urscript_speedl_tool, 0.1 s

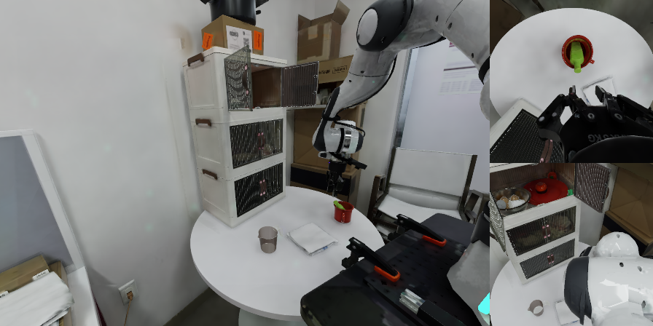R 397 428 806, -11 99 0, 0 0 -100, 50. Camera 594, -2 30 96, 100 6 0

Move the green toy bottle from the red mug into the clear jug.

speedl(in_tool([0.038, -0.019, 0.000, 0.00, 0.09, 0.04]), a=5)
rq_move(109)
